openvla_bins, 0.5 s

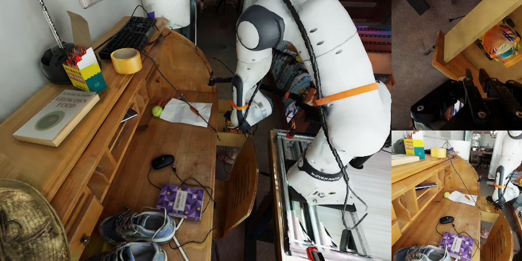R 280 -29 1099, 19 47 86, -66 -58 47, 19. Camera 925, 0 -69 -72

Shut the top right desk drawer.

160 133 128 131 145 153 0
